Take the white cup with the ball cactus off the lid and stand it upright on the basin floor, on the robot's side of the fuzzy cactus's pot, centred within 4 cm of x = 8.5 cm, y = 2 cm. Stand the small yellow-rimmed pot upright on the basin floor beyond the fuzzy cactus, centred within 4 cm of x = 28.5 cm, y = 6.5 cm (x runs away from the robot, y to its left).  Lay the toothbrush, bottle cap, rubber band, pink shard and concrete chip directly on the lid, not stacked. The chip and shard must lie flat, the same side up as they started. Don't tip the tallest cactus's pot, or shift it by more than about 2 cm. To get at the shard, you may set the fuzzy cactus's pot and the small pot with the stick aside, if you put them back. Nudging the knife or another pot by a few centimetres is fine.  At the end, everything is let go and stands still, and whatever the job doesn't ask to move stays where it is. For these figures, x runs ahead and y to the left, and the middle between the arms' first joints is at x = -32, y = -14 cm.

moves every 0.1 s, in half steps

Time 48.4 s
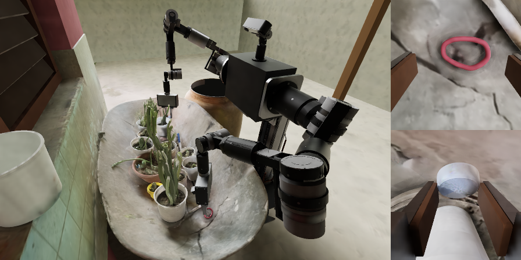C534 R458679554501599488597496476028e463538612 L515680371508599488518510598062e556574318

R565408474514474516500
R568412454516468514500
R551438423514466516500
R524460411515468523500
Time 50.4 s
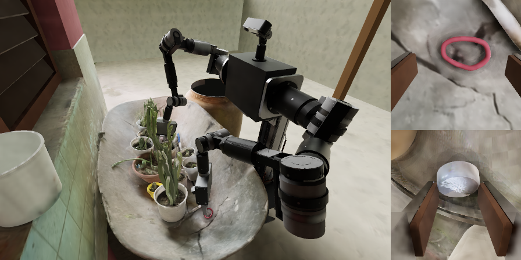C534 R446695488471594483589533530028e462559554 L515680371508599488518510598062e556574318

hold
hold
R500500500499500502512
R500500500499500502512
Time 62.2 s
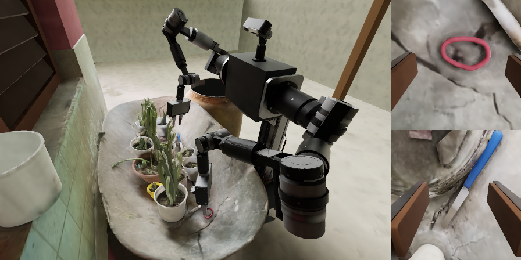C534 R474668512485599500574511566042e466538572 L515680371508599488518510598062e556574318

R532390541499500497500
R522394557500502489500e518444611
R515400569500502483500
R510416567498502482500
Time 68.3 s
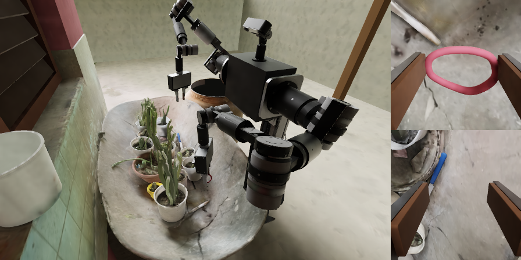C534 R480637533500600500576500564042e474523607 L516666400509599492527505596049e543571333

L483460624509516505500
L472468624509522505500
L465478626510528508500
L457490625511534510500
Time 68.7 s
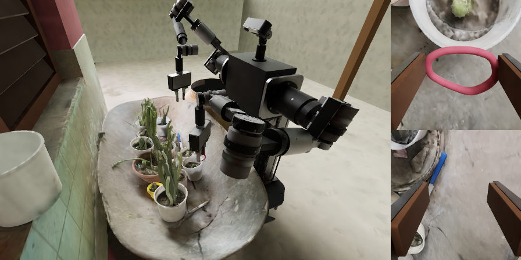C534 R480637533500600500576500564042e474523607 L509660427502600499544500590049e533568350

L448496621512538513500
L446500621512540513500
L446502621511538510500
L443508618511538510500
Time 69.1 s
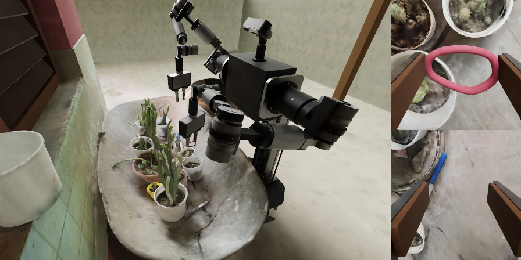C534 R480637533500600500576500564042e474523607 L496660453494599508568498573049e525572367

L438512614512540513500e477518581
L430524606520536516500e482534557
L420534597526534516500
L417546589529534515500
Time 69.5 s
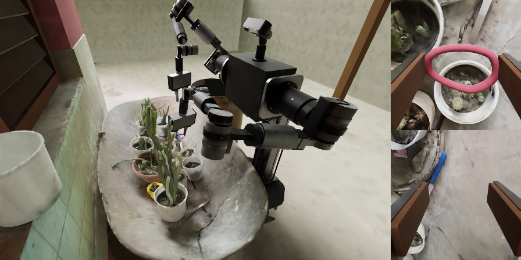C534 R480637533500600500576500564042e474523607 L480665476487595527586497550049e521582378

L414550584529532515500
L420552580527530514500
L423554577527530514500
L444558561518520509500
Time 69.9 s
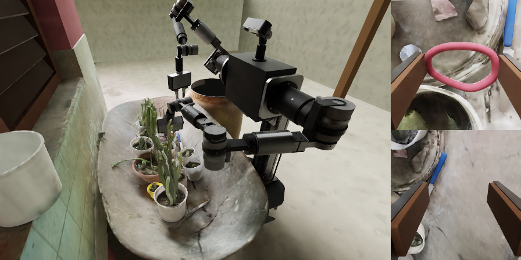C534 R480637533500600500576500564042e474523607 L462676492485586548596500529049e520602386

L466562547508508503500
L479564539e505538557
L487568531e506534553
L491550520
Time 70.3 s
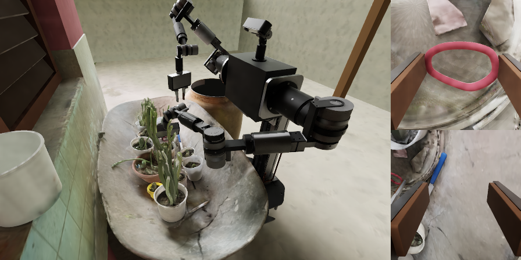C534 R480637533500600500576500564042e474523607 L457689499486585551596500527049e521611397

L497534514
L499524508
L501520504
L501512503
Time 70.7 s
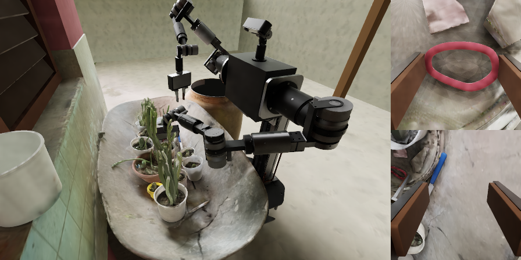C534 R480637533500600500576500564042e474523607 L457694501486585551596500527049e522614401

L501504503
hold
hold
hold
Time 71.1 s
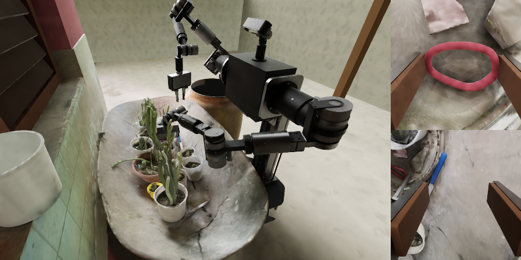C534 R480637533500600500576500564042e474523607 L457694501486585551596500527049e522614401

L500500500500500500514
L500500500500500500510
hold
hold
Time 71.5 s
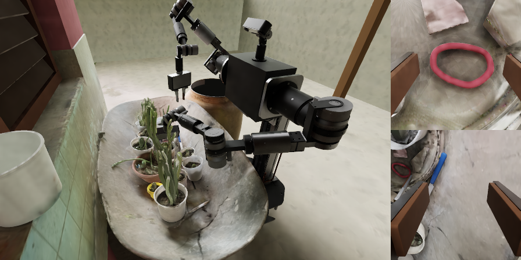C534 R480637533500600500576500564042e474523607 L457694501486585551596500527059e522614401

hold
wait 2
L505484493
L507466488
L511436474
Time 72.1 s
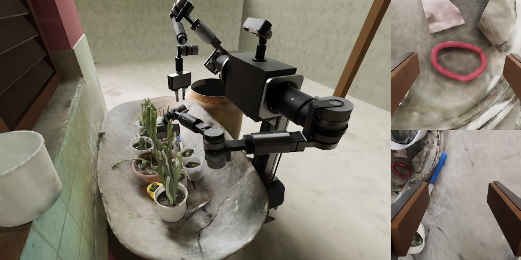C534 R480637533500600500576500564042e474523607 L459689499486585551596500527059e521610397

L517412466
L534412448492488497500
L551420435486478493500
L568436423476470489500
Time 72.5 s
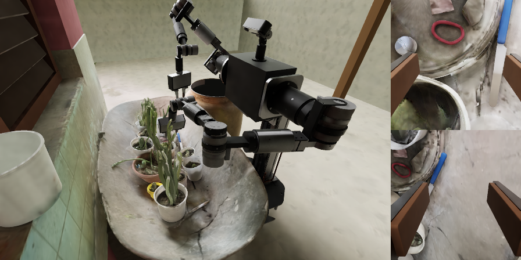C534 R480637533500600500576500564042e474523607 L468672488485589542592497539059e520593384

L581450417471464485500e509376469
L584454414469462485500e515380482
L583454411469462485500
L578462407476454485500
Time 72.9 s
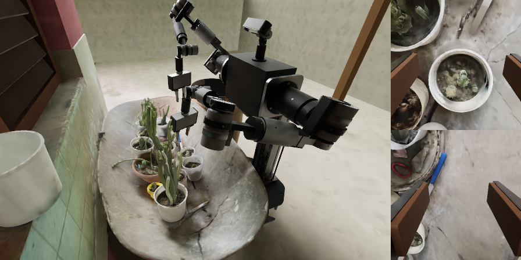C534 R480637533500600500576500564042e474523607 L487663469488598517575498566059e523570379

L572470401479444486500
L565482392486434486500
L558492385490428488500
L555496382490426488500
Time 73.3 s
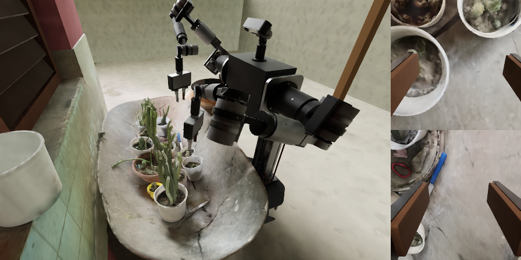C534 R480637533500600500576500564042e474523607 L501660445494600501533500594059e529558368

L555496382490426488500e539452438
L549502382491426488500e539460438
L545508382491424488500
L534526383494440494489
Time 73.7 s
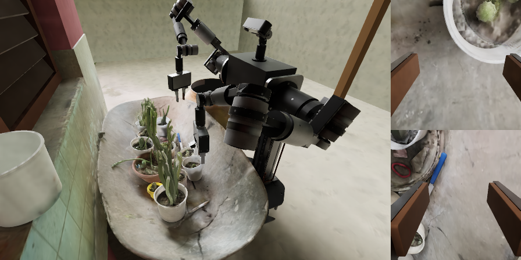C534 R480637533500600500576500564042e474523607 L511662420504600495478506597056e537552354

L521542382496458499489
L512556385497464501484
L506566389497466503487
L504562401497472501486
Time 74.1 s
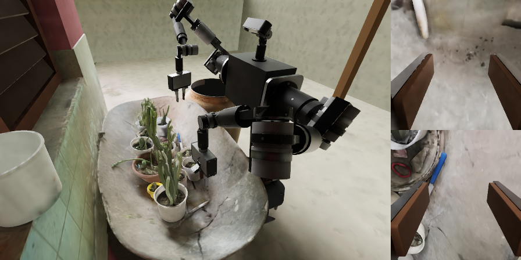C534 R480637533500600500576500564042e474523607 L513674396505600493453508588035e545557337

L504554412499476502490e531546432
L503536439499482502493e525540449
L502522465500490500500
L501510485
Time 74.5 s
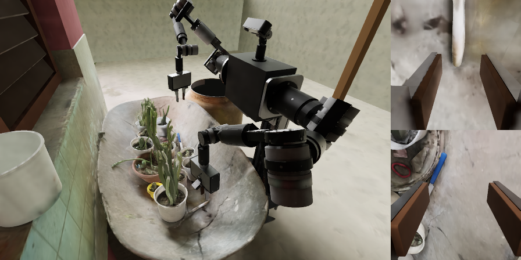C534 R480637533500600500576500564042e474523607 L514681384505600494444508582026e549563328

L501504496
hold
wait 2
L499516497
L499532496500502500500
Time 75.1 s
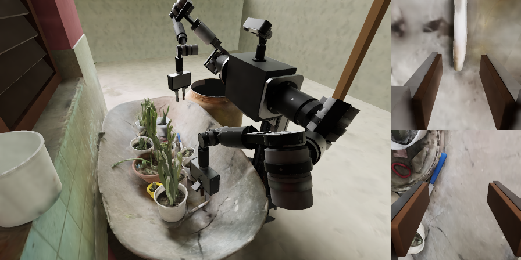C534 R480637533500600500576500564042e474523607 L514683384504600494444508582026e549565328

L502538494
L501536496
L501530496e498538489
L503526499e501538485
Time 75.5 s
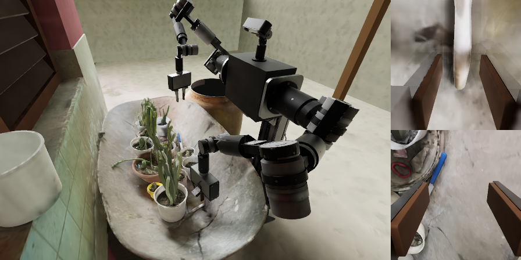C534 R480637533500600500576500564042e474523607 L514690383504600493444508583026e548571327

L502516501
L500504500
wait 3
L500500500
L500502500
hold
L500504500e506518489
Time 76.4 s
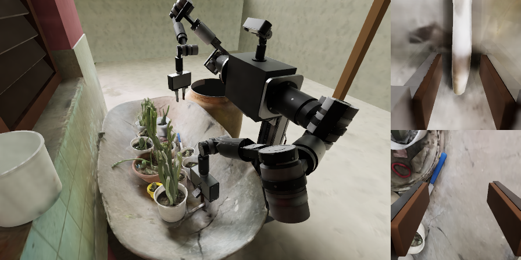C534 R480637533500600500576500564042e474523607 L514692383504600493444508583026e548573326

L500504500e507522488
L502504501
L500504500
hold
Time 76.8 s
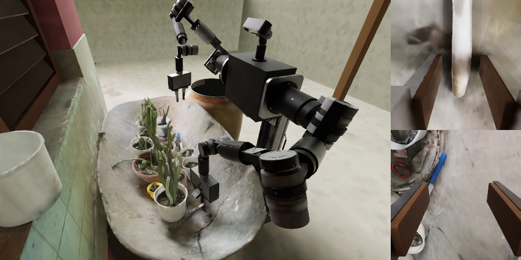C534 R480637533500600500576500564042e474523607 L514692383504600494444508583026e548576325

L500502500
L500504500e505518491
L500504500e506522489
L502504501
L500500500
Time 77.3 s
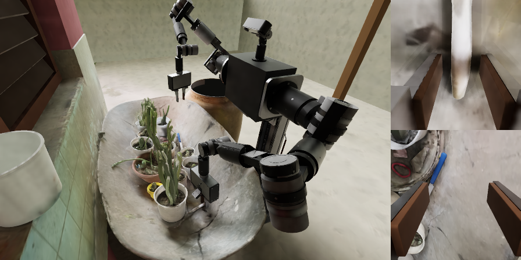C534 R480637533500600500576500564042e474523607 L514693383505600494444508583026e549579324

hold
L500498500
L501498498
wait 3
L500500500500500500480
L500500500500500500480
L500500500500500500494
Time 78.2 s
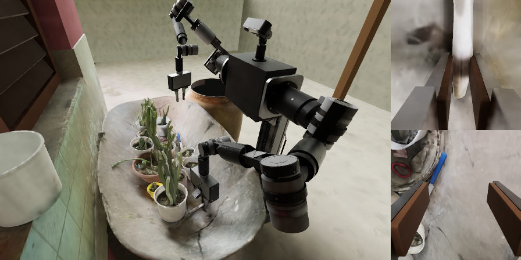C534 R480637533500600500576500564042e474523607 L514692383505600494444508583010e549578324

hold
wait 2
L501482504
L503464510
L501460509
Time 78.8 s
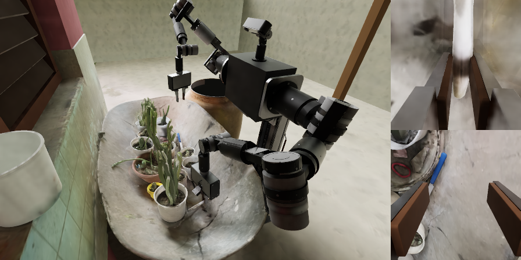C534 R480637533500600500576500564042e474523607 L514688384505600494444508583010e549576324

L501464509
L500480506e503500497
L499496502e502510494
hold
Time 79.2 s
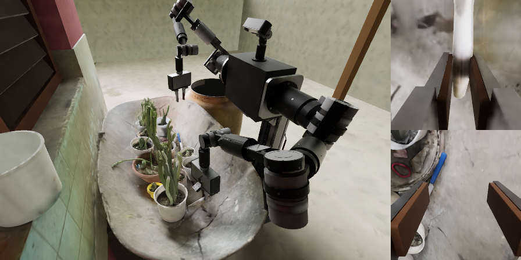C534 R480637533500600500576500564042e474523607 L514684385505600494444508583010e550575324

hold
hold
L502486511
L503470522
L501444551500506500490
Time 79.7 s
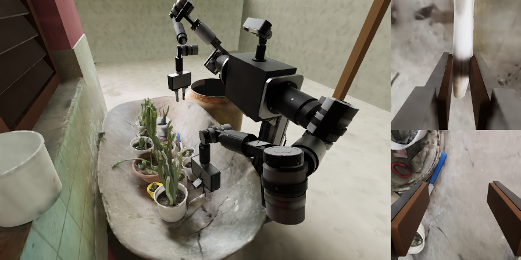C534 R480637533500600500576500564042e474523607 L515680389505600494445508583010e548572326

L500424577500512500490
L494426598503528499490e460462564
L490432609503540497490e453470577
L484446615503548497490
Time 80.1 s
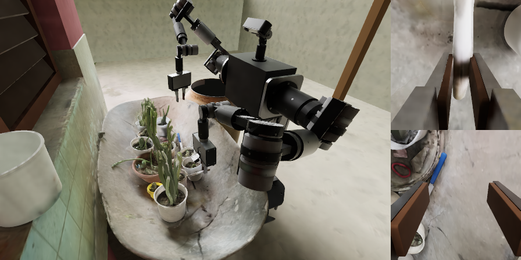C534 R480637533500600500576500564042e474523607 L514665410505600494466507594010e540564340

L474456618503552499490
L463474621506562506490
L455488620509572512490
L449496618509574512490
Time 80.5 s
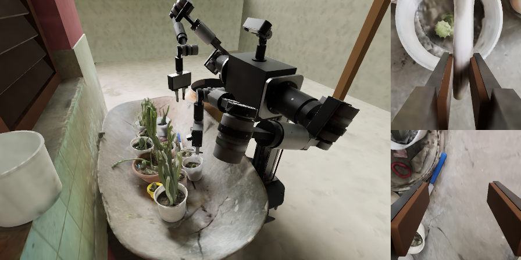C534 R480637533500600500576500564042e474523607 L505660436498600498515502599010e530564359

L446500619510574512490
L445504618510574514490
L443506616508576513490e475522576
L435516608508560518490e480522574
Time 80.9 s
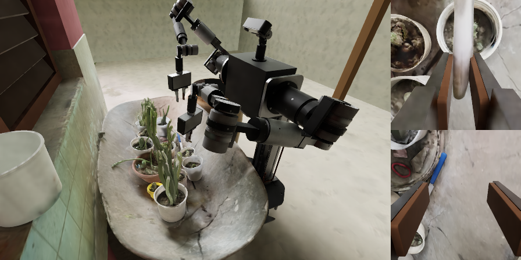C534 R480637533500600500576500564042e474523607 L492660461488599509565501576010e524570375

L424524600509544522490
L417534589508530526490
L411542583511520529490
L408546577511518529490
